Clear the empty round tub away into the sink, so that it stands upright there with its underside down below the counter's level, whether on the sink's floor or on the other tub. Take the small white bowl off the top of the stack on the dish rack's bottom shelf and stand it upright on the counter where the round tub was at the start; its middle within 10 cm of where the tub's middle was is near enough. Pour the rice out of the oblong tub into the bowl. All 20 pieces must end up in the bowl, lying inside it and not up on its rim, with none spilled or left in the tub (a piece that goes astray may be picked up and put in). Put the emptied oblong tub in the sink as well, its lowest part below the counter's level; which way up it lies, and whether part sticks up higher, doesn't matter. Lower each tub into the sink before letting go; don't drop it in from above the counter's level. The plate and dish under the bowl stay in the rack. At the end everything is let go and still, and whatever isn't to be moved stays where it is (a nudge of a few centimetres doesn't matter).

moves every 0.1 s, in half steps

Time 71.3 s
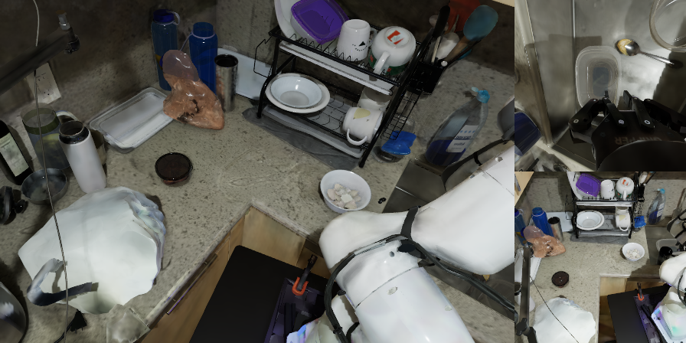C550 R681725389514596525457529414040e620575334

R482342485496502505500e409378464
R482346485496502505500
R482392485496502505500
R483436487
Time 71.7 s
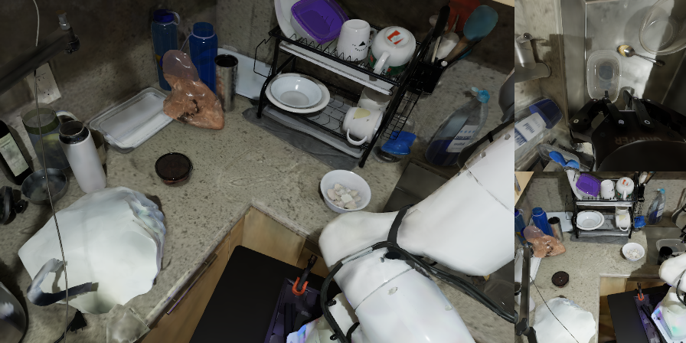C550 R680706388514596525457529415040e610561329

R485474490
R490498494
R493506497
hold
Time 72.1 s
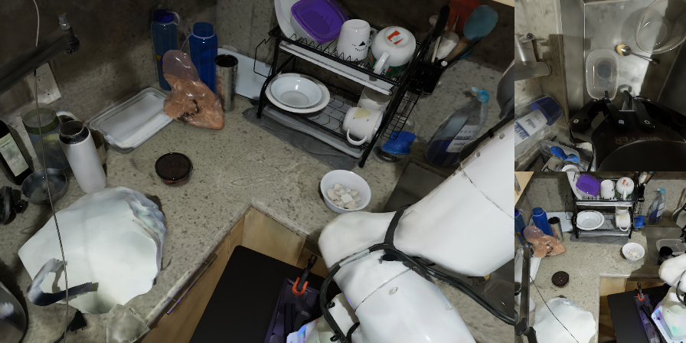C550 R678703387513596524456528414040e607558328

hold
R503498505
R506498506
R508496505
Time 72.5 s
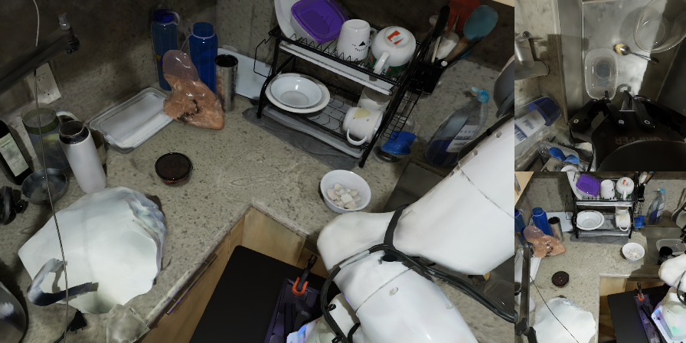C550 R678703387512596523456526414040e607558329

R508496505
R504498502
hold
hold
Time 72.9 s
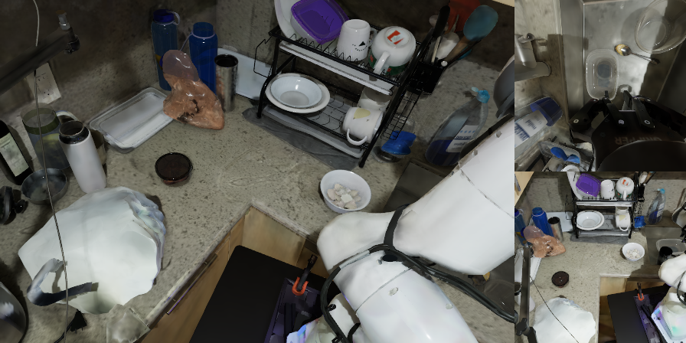C550 R678703387512596524456527414040e607558329

hold
hold
hold
hold
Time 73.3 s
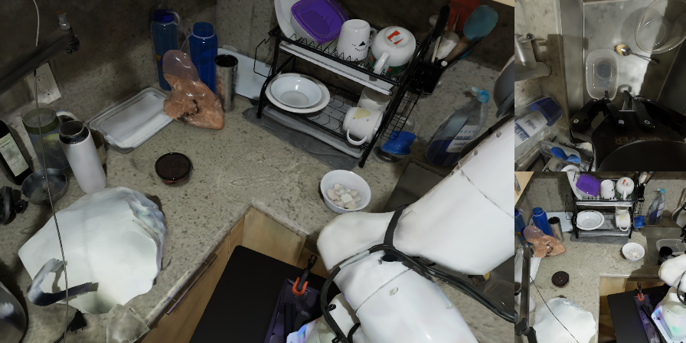C550 R678703387512596524456527414040e607558329

hold
hold
hold
hold
